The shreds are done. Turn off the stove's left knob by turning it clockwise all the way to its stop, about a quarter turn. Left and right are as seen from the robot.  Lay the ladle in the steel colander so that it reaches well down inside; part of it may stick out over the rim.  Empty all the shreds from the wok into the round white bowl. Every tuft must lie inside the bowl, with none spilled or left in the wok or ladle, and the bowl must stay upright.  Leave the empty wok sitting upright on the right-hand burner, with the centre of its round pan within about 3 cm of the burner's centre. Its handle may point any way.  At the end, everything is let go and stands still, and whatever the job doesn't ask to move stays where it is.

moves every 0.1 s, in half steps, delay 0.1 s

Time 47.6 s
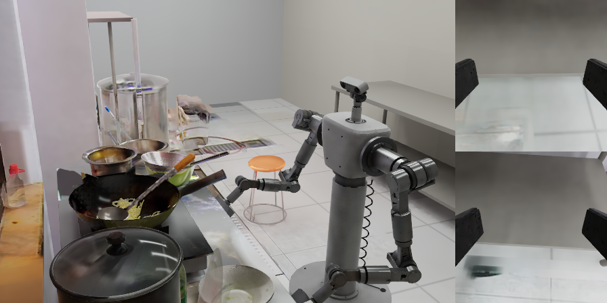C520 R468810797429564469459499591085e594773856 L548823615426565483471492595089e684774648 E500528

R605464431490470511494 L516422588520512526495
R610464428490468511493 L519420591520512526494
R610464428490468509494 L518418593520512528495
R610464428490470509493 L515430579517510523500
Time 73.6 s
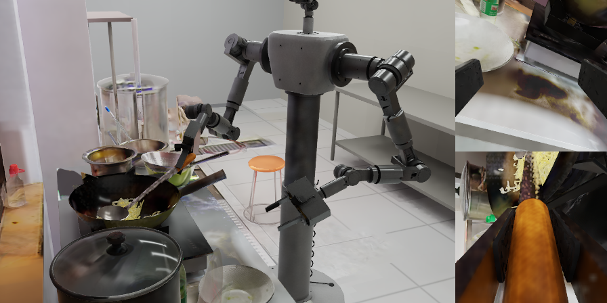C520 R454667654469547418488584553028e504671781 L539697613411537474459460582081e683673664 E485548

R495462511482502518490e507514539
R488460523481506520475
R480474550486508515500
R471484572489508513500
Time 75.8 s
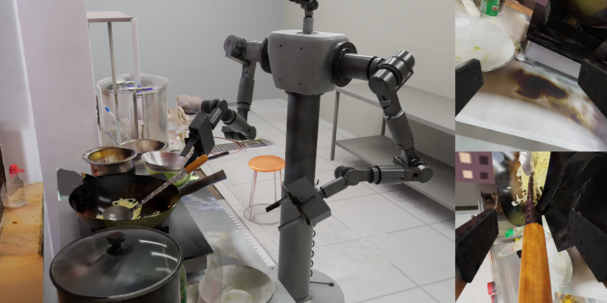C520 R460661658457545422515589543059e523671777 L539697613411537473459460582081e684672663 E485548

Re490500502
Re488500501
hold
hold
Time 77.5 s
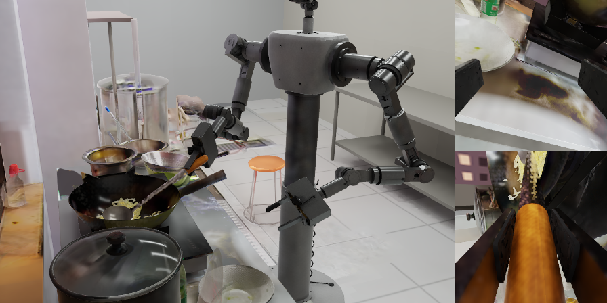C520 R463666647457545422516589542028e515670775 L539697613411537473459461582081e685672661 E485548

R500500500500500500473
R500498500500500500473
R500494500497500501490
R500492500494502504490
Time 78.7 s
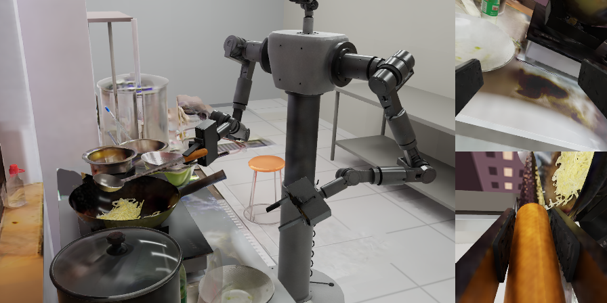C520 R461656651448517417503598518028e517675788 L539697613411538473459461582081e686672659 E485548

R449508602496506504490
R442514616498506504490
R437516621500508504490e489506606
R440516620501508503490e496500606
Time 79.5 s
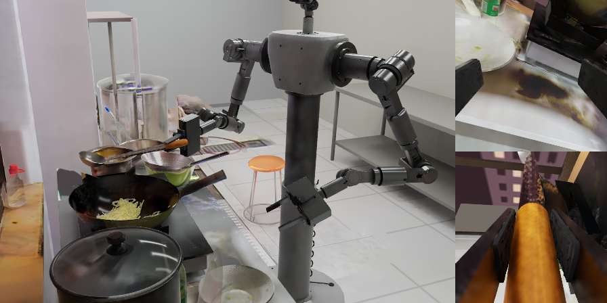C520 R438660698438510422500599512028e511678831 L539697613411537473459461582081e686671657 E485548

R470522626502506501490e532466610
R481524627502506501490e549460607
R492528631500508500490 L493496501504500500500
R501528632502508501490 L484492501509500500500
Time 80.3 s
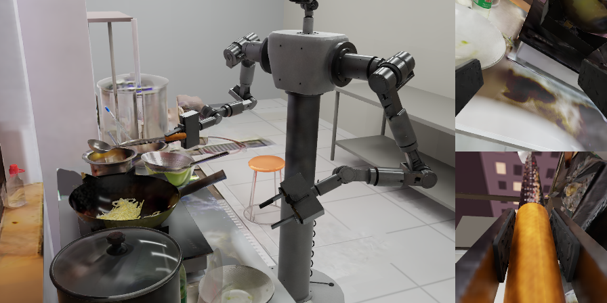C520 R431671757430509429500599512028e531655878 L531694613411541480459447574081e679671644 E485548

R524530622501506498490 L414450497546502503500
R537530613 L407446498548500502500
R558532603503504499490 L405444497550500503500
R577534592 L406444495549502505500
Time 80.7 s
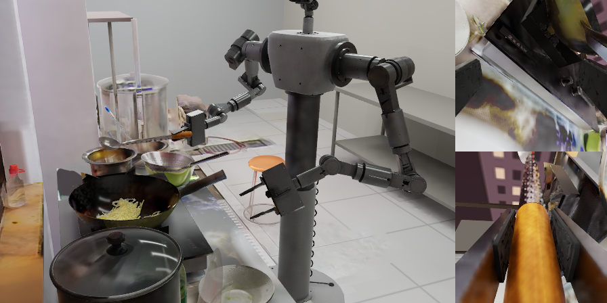C520 R435677780428509431501599513028e542641890 L515685613410543493460426554081e664669626 E485548

R595534579501504498490e572428518 L409448499546502505500
R606534574e568430512 L410450502545500505500
R609534568498502495490 L414460511537500503500
R607534563503502495490 L419468515529500501500
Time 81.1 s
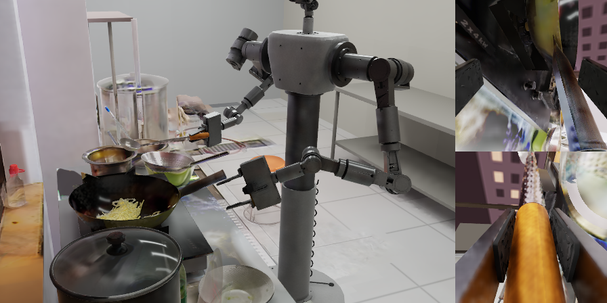C520 R457685801426511434502599513028e560625893 L493674614409540511463409521081e642662612 E485548

R600534555503502495490 L429480521520500501500
R592534548501502494490 L436486521511500501500
R572528534 L451496522
R556522523502500496490 L462498522
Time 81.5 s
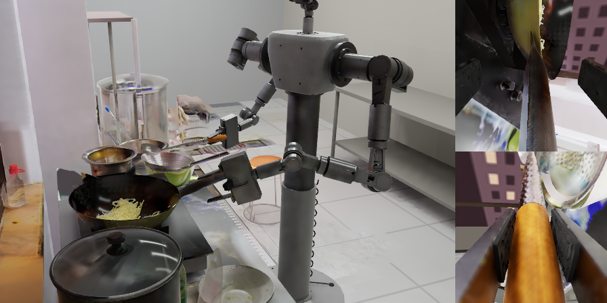C520 R476692811426514435507599514028e571616892 L479671618409537517464407509081e628661612 E485548

R536514513e505486503 L475500514
R523510507502500496490 L485500508
R512504504 L495500502
hold
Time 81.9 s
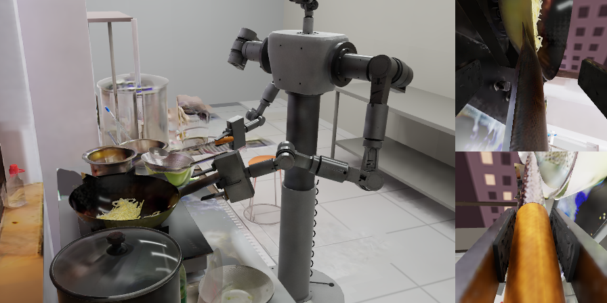C520 R485696815426517435510598515028e574614891 L473671622409537517464407509081e622661615 E485548

hold
hold
hold
R500502500 L496502503500500500491
R498508499 L493502505500500500491
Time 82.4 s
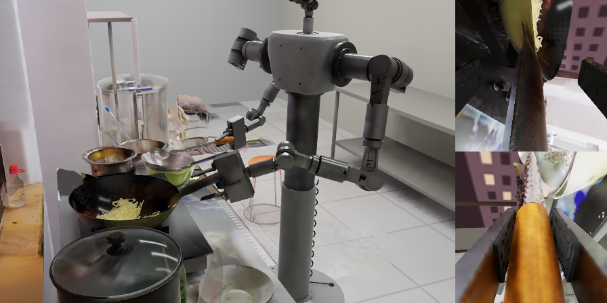C520 R486696815426518435510598515028e573614891 L473671622409537517464407509078e622661615 E485548

R497522501502502496490 L490506511500500500492
R496530503 L487508518500500500494
R496536503502500496490 L482510522502500501493
R496538500503500495490 L479510525501500503494
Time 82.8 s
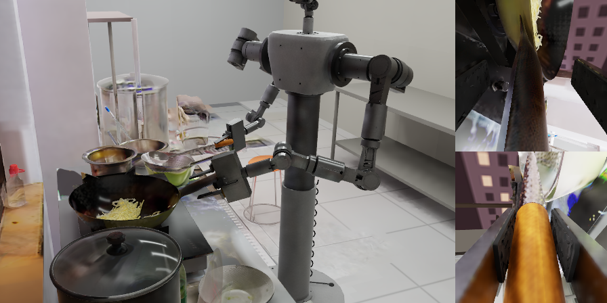C520 R485702816425520436512598516028e573616890 L470672625409537517464407509067e620662618 E485548

R498528499 L482510522
R498520499 L483510521
R498514499 L488506514
R499508497 L494504508
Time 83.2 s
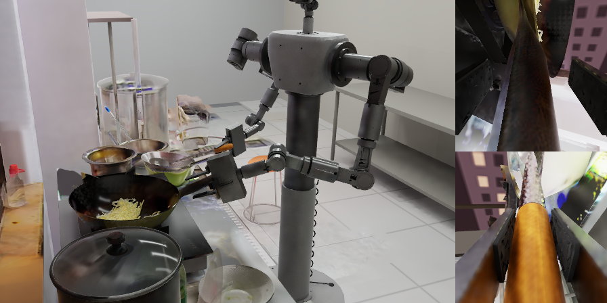C520 R485708816426522437514597517028e571620889 L466674629408536517465407508064e617663622 E485548

R500502500501500498540 L498502504500500500460
R500500500501500498540 L499500502498500499460
R501498498500500500533 L500500500498500499460
R502500501500500500509 L500498500500500500468
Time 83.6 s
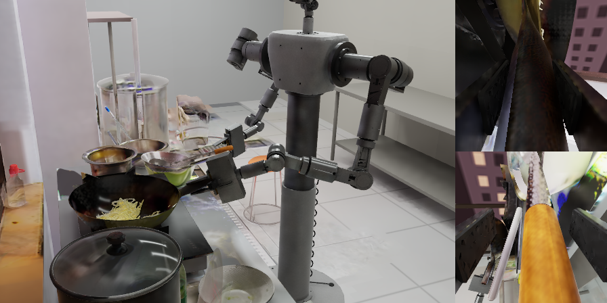C520 R484708815426522437514597517063e571621889 L466675630408536517465407508033e616664623 E485548

L501500498500500500468
L501500498500500500468
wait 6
R499498506 L500492500501500498490
R497496514 L501486498502500496490
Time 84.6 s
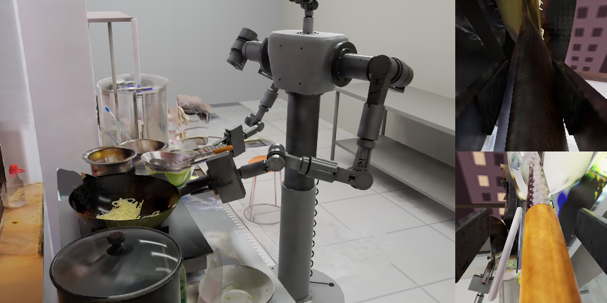C520 R484708815426522436514598517072e571620889 L466675630408536517465407508034e616663623 E485548

R494494530 L504472497502502492490
R491492545 L505458498504502488490
R493490559 L506440492504504487490
R495488569 L506428487505506485490
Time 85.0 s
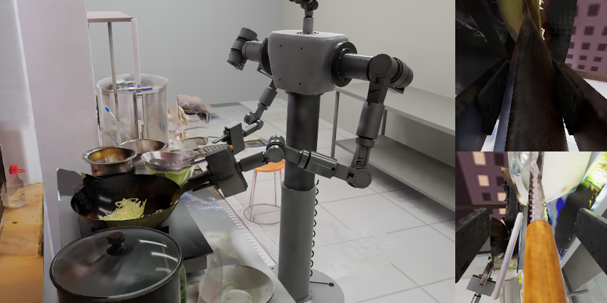C520 R483707822426522436514598517072e569618892 L468670630412544519457410507034e613659618 E485548

R498488566 L504412482503510486490
R501488561 L504402478502512487490
R501490543 L511400470497516492490
R502494528 L515402465496518496490
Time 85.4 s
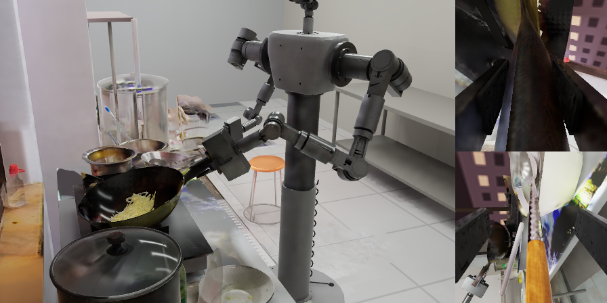C520 R483704836426522436514597518072e566613896 L471655626421555528444417505034e606645605 E485548

R501498512 L531414460497516496490e493432447
R501498503 L544424457498514495490e507442454
L559438453498512495490
L572448449497512496490
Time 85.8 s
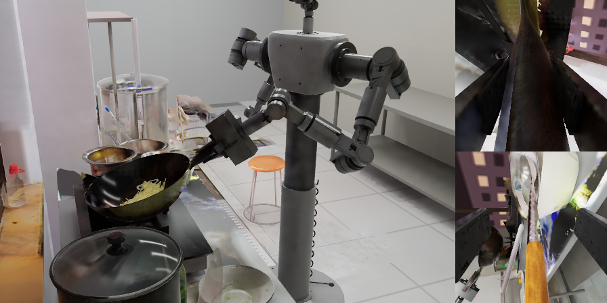C520 R484704839426522436514597518072e566612897 L479639618428559536440421511034e605630592 E485548

L584458448497512496490
L591464447498510495490
L592466445498508495490
L592466445498510495490
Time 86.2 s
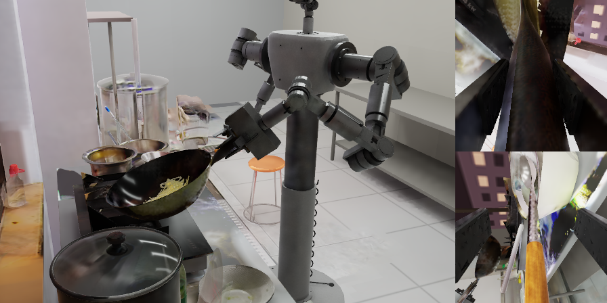C520 R484704839426522436514597518072e566612897 L496633608434563541437424515034e614623583 E485548

L594470446496510494490
L594472446496508494490
L593480443494508495490e553476479
L591486443493510496490e551478483
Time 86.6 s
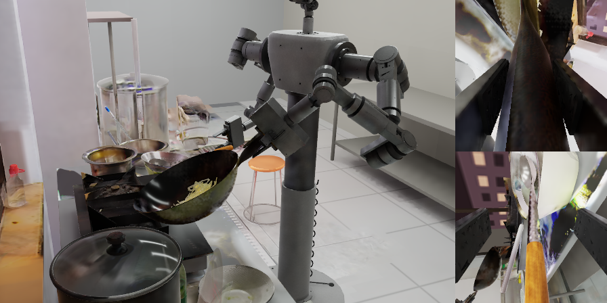C520 R484704839426522436514597518072e566612897 L517628596441568544432429519034e628615576 E485548

L589494442491508496490
L590502440489506495490
L588510435487508496490
L588516435485508495490
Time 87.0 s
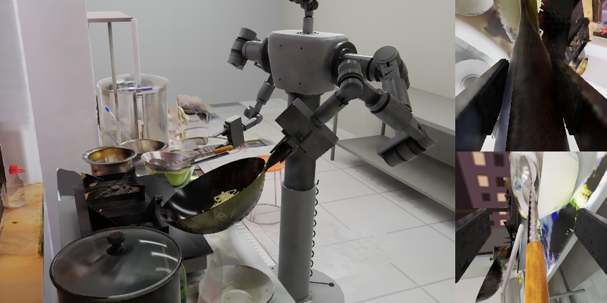C520 R484704839426522436514597518072e566612897 L540628582448574543430435528034e641610572 E485548

L588518436485504495490
L589520437485506495490
L590520435483506494490
L588520436484506492490
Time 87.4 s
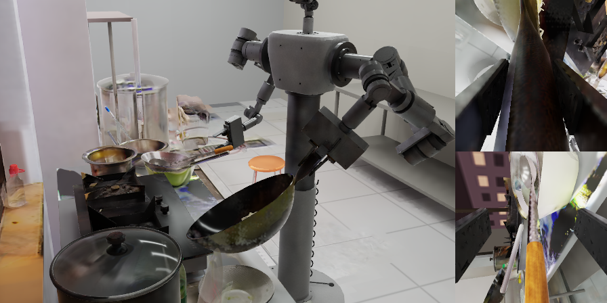C520 R484704839426522436514597518072e566612897 L560633568454581536427443538034e654606571 E485548

L573518443486506493490e535490502
L562516448486504493490e526492502
L538514461485504490490
L521510472486504488490
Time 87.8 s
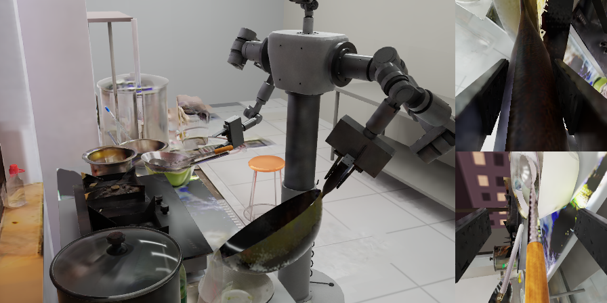C520 R483704838426522436514597518072e565612897 L576638556462588528424453545034e662604572 E485548

L499506484488504487490
L481502493490504488490
L474498498491502491490
L472498502492502494490
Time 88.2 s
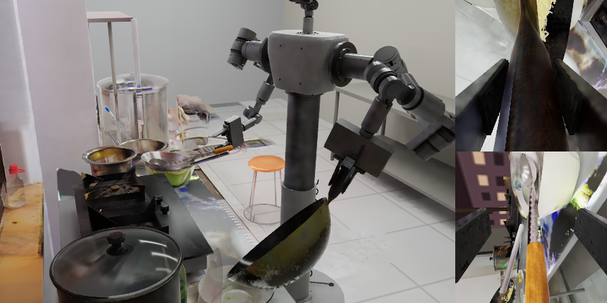C520 R483704838426522436514597518072e565612897 L577640553472594521420465549034e658601570 E485548

L479498503496502496490
L486496502497502496490
L491496500
L496496500
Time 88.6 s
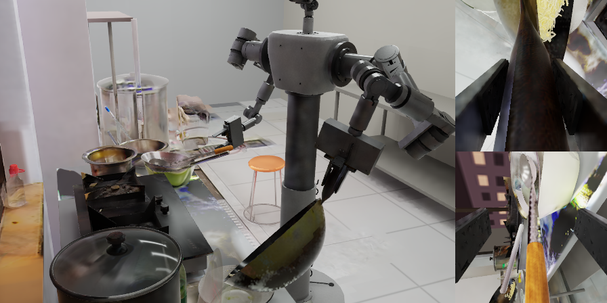C520 R483704838426522436514597518072e565612897 L573640553476595519420470551034e653600570 E485548

L498496499
L496496498
L496496500
L497496501
hold
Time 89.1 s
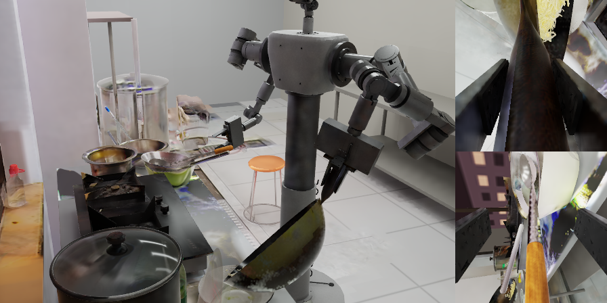C520 R483704838426522436514597518072e565612897 L572640553476595518420470551034e652600569 E485548

hold
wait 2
L500500500498500499490
L500500500496498498490
L496500503495496497490
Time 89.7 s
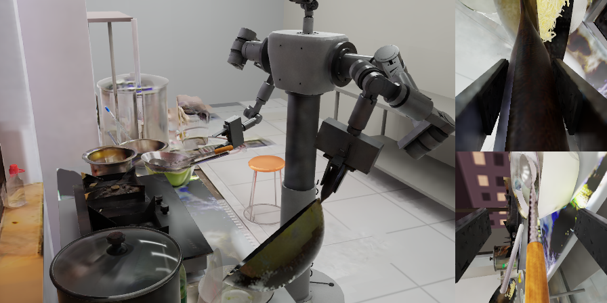C520 R483704838426522436514597518072e565612897 L572640553476595518420470552034e652600569 E485548

L494500504492498494490
L484498510490498488490
L477494515490498488490
L468490520489498486490
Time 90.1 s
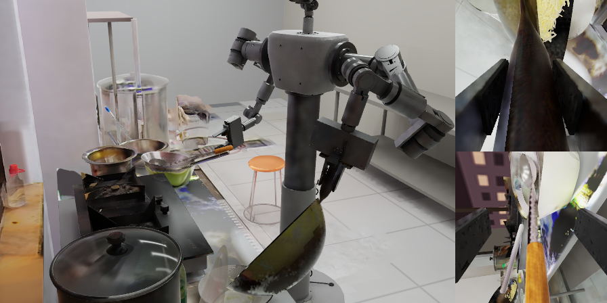C520 R483704838426522436514597518072e565612897 L571640555481597513417477551034e649599569 E485548

L461490523490498484490
L461490523489500486490
L462490521491500487490
L469488518491500487490e429500511
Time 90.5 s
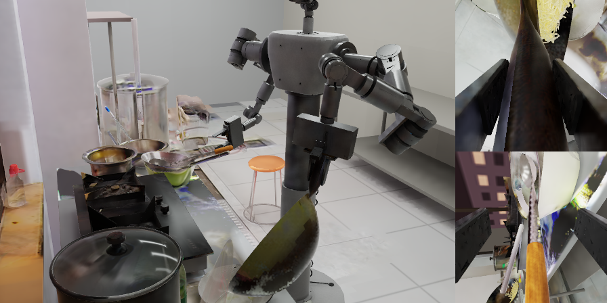C520 R483704838426522436514597518072e565612897 L563638560492600505416490553034e635596569 E485548

L472488515492498489490e435506514
L475490514493498492490
L480488512493498492490
L481488511496498491490
